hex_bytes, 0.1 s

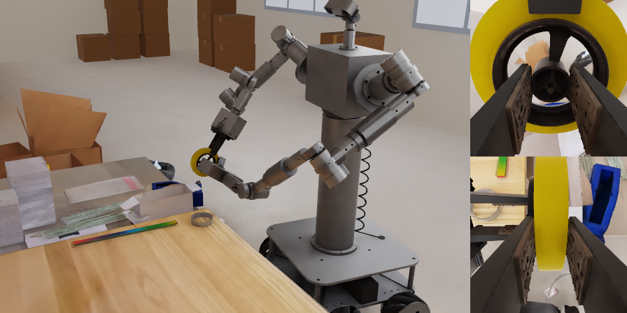R -86 649 1846, -51 82 -26, -44 0 90, 20. L -106 693 1812, -45 2 89, 74 57 36, 25. Camera 908, 0 34 94, 100 0 0

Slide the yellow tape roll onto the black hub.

800800800800800800E6C7FE7FA810800800800D1C
